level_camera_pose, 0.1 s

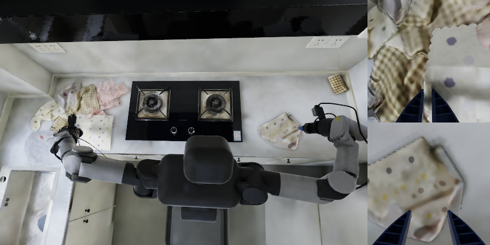R 598 1064 269, -9 96 28, 100 8 5, 44. L -788 1120 309, -43 73 53, 88 47 6, 8. Camera 1196, -7 96 28, 100 7 0
R650766317491596528600508505044 L303780327457573553588547506008

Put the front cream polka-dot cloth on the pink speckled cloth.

R650766317491596528600508505045 L303780327457573553588547506000
